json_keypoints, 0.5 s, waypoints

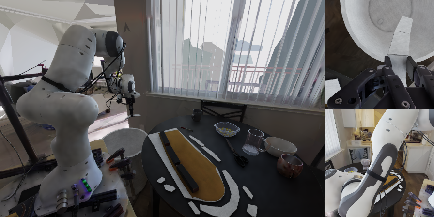R 409 485 134, 0 0 -100, 33 94 0, 28. Camera 57 -507 627, 52 76 -39, 83 -56 0
{"arm": {"points": [409.5, 484.7, 253.8, 401.4, 462.5, 133.7, 417.2, 507.9, 133.8]}}

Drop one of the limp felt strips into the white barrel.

{"arm": {"points": [421.2, 494.2, 251.0, 417.2, 485.1, 131.0, 424.0, 503.9, 131.0]}}
